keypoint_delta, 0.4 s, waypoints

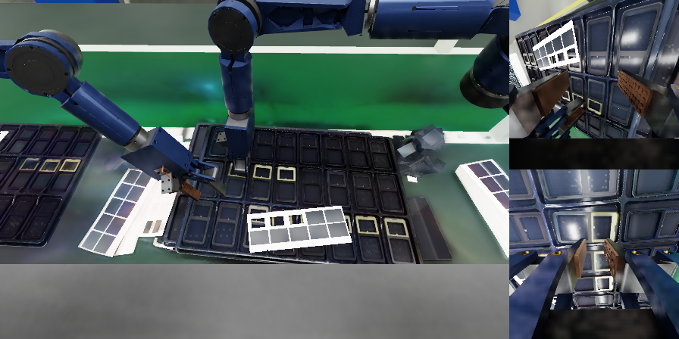R -29 492 328, 0 100 1, 16 -1 99, 25. L -100 462 242, 51 86 -8, -85 51 8, 63. Base. Head 0 57. Camera 570, -1 84 55, 100 1 0

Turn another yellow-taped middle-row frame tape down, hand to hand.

R483509499499501494500501503 L478505512528494482523470488 B500500500 E500499
